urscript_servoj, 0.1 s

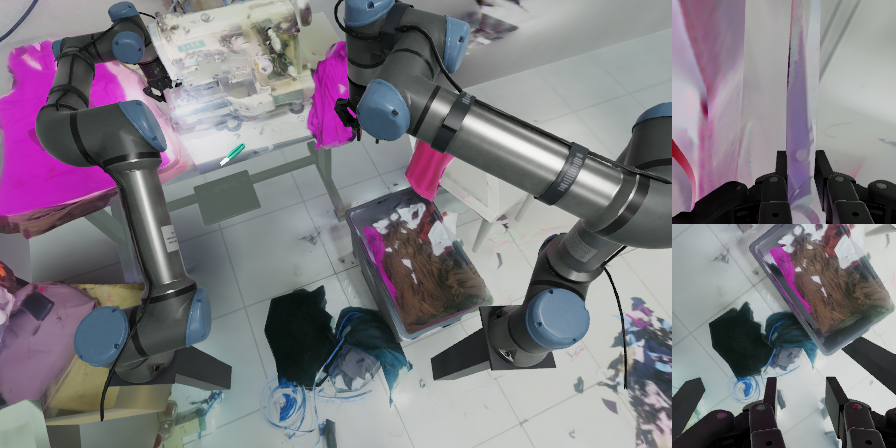R joints -30 -98 -77 -101 89 -286, 377 -91 359, -3 -8 -100, -26 -96 9, 35. L joints -76 -151 -41 -90 85 -23, 811 512 15, -18 -14 -97, 60 -80 0, 20. Camera -173 7 1049, 44 -2 -90, -4 -100 1
servoj([-0.5207, -1.7023, -1.3359, -1.7581, 1.5542, -4.9836]) # right
rq_move(153) # right
servoj([-1.3308, -2.6294, -0.7198, -1.5730, 1.4829, -0.4091]) # left
rq_move(196) # left

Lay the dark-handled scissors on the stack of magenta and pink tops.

rq_move(154) # right
servoj([-1.3303, -2.6268, -0.7255, -1.5684, 1.4847, -0.4093]) # left
rq_move(255) # left
